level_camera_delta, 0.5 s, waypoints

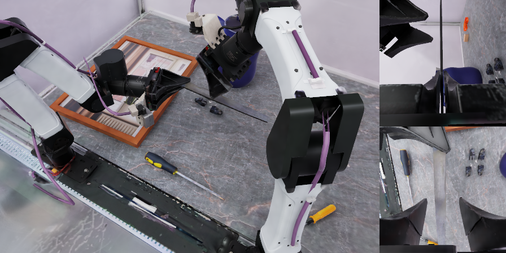R 69 491 519, -49 83 27, 54 4 84, 61. L -12 532 566, 98 0 -18, 0 100 -3, 5. Camera 716, 0 78 62, 100 0 0

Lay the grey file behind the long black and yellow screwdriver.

R500534499503500499501 L500500500500500500495
